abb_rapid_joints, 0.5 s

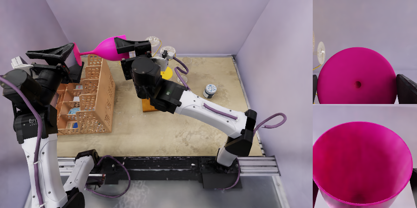R joints 65 100 105 -5 49 89, 314 125 465, 96 29 -1, -1 -2 -100, 87. L joints 14 47 70 -22 20 -88, 282 279 475, 99 -11 0, -1 -3 100, 76. Camera -112 11 859, 48 -1 -88, 0 -100 0
T_ROB_R: MoveAbsJ [65.1,100.3,105.4,-5.3,48.7,89.0], vmax, fine, tool0;
T_ROB_R: g_MoveTo 86.7;
T_ROB_L: MoveAbsJ [14.0,47.3,70.2,-22.1,20.0,-88.5], vmax, fine, tool0;
T_ROB_L: g_MoveTo 75.6;

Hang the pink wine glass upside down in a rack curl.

T_ROB_R: MoveAbsJ [66.7,83.3,88.9,-8.4,49.5,86.1], vmax, fine, tool0;
T_ROB_R: g_MoveTo 87.0;
T_ROB_L: MoveAbsJ [26.0,47.6,72.2,-25.9,30.5,-82.0], vmax, fine, tool0;
T_ROB_L: g_MoveTo 59.6;
